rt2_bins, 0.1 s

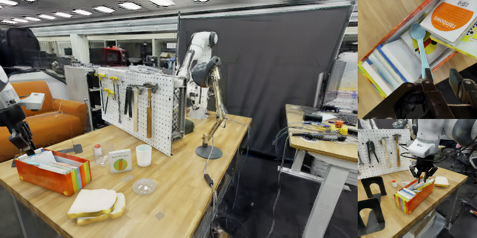R 396 252 162, 23 -6 -97, -49 -87 -6, 29. Camera 161 -475 481, 83 46 -31, 50 -87 4

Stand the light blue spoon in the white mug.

0 129 129 121 126 128 133 170
